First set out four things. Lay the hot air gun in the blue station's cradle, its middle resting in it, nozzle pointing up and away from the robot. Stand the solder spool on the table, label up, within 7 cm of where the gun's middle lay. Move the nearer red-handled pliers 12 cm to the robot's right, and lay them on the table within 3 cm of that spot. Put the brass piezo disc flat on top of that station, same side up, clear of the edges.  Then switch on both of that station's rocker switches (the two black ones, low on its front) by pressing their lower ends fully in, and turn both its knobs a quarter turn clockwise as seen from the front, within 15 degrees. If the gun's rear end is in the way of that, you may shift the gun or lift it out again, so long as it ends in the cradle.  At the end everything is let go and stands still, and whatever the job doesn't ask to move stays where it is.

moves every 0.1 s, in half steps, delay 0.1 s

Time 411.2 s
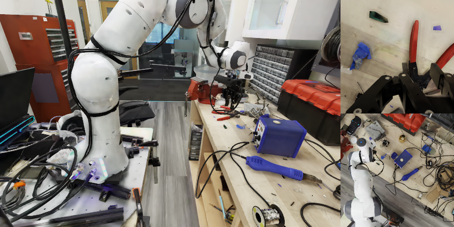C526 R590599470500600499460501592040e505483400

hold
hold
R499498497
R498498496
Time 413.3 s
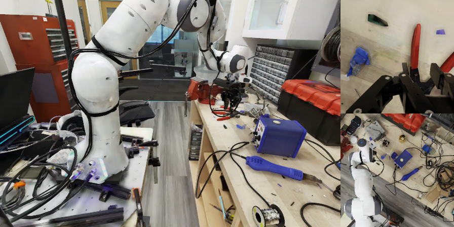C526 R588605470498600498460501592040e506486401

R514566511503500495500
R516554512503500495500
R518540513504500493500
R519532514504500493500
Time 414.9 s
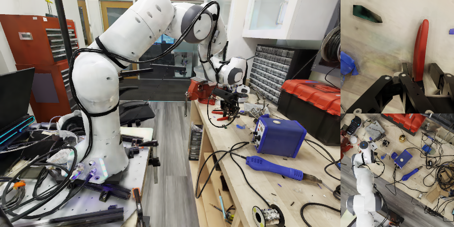C526 R590618471500600500459500591040e510493404

R499496497
R498498496
R497498498
R497498498
R497498498
R497498498
R497498498
R497498498
R497498498
R497498498
R497498498
R497498498
R497498498
R497498498500500500460
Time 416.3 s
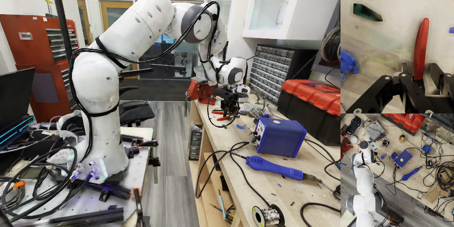C526 R590617471500600500459500591040e510493404

R497498498500500500460
R497498498500500500463
R497498498500500500472
R498498499500500500482
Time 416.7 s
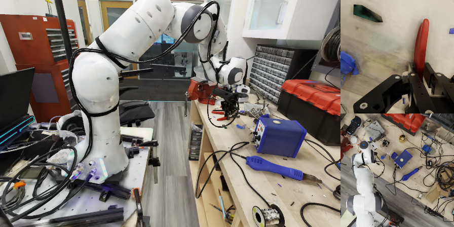C526 R590618471500600499459500591016e510493404

R500498500500500500485
R500498500500500500485
R500498500500500500485
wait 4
R503480499
R501462498
R501438479
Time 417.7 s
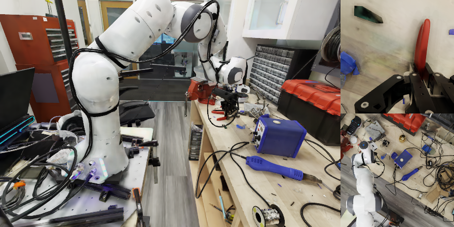C526 R590617471500600499459501591015e509492403

R497422456
R493436420
R489456394
R485478377
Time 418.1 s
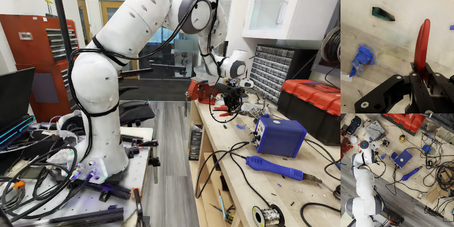C526 R592607463502600499461502592015e507485399

R484492374
R486512394
R488528414506496502490
R489540450506496502490
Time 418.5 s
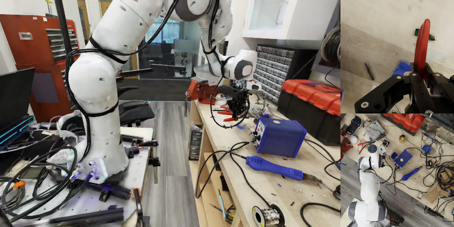C526 R591607446500600497461503592015e506479392

R491546478506496502490
R497542498504496500490
R502538508506496499490
R510534511506496499490
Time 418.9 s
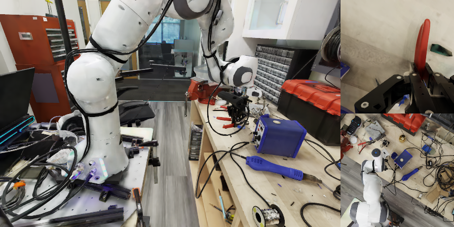C526 R589612440500600497461502592015e506478390

R512530510
R515522510
R515518510
R515516510
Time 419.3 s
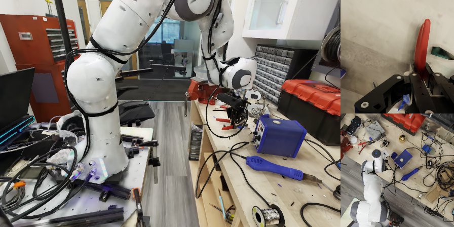C526 R588615440500600498461502592015e507479390

R515516510
R515516510
R515516510
R512514510
R511512509
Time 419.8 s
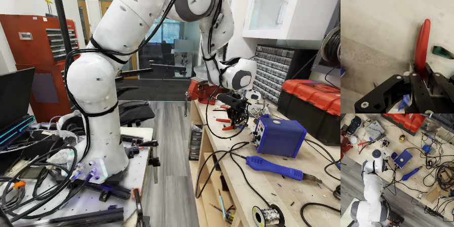C526 R589615440500600498460502592015e507480390

R508508510
R505506508
R500506504
R497504501
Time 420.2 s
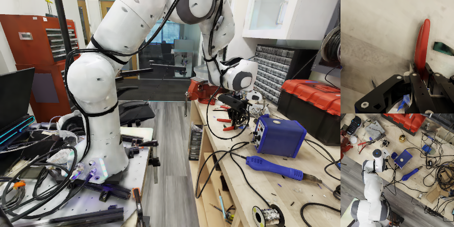C526 R590616441501600500459501591014e508481390

R496502500
R496502500
R496502500
R496502500
R496502500
R497500498
R497500498
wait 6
R497500498499500502524
R497500498499500502524
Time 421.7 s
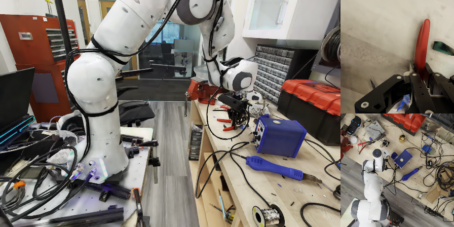C526 R590617441500600500459501591015e508482391

R497500498499500502523
R500494500500500500515
R500500500500500500506
R500500500
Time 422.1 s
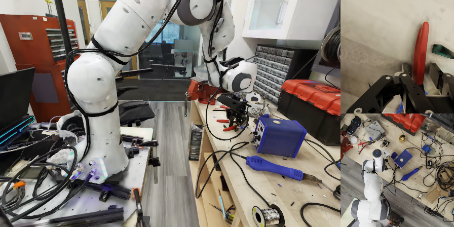C526 R589618441500600499459500591038e508482391

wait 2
R500470500
R500440500
R492396483500506500540
R484356466500512500540
R462346429498524499540
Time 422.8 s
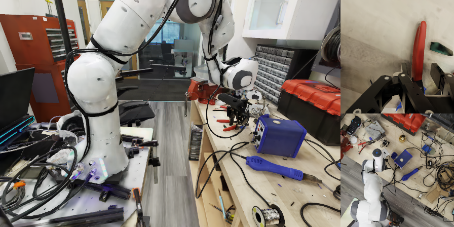C526 R590613441499600500461500592046e506479390

R442354393498536499538
R427374364498544499530
R418390352498550499521
R426406343497554498512
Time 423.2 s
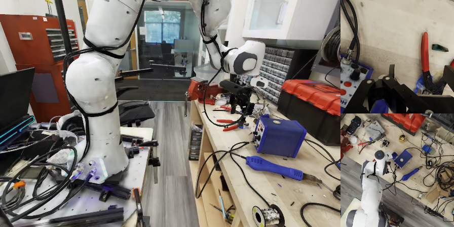C526 R586595429499600501475499597080e495467384

R437416340497556498500
R461434336497556498500
R479452334498558499500
R503472337498556499500
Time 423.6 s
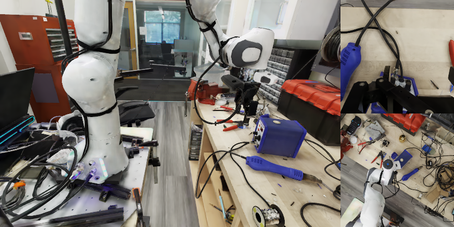C526 R580586405499600500501500600088e483457377

R522488341498554499500
R530502358498550499500
R536510371499548497500
R534530408499536497500
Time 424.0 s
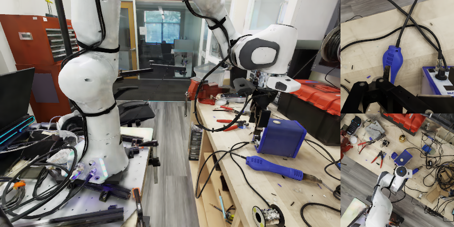C526 R582585381499600499527501596088e482456371

R534546439499526497500
R531548470500516496500
R528546489499510494500
R525526497499508494500
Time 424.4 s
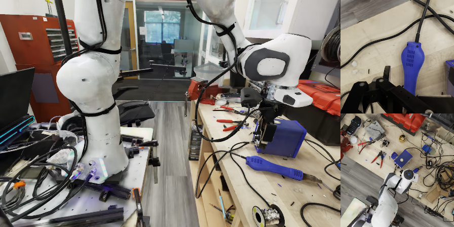C526 R583592371497600500537501593088e486458369

R524508499499506494500
R524494499499506494500
R524490499499504494500
R522490499499504494500
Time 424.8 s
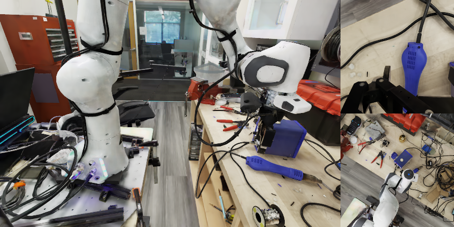C526 R584595370497600500538501593088e489460369

R520490498499504494500
R515494498499504494500
R510496499
R506500499
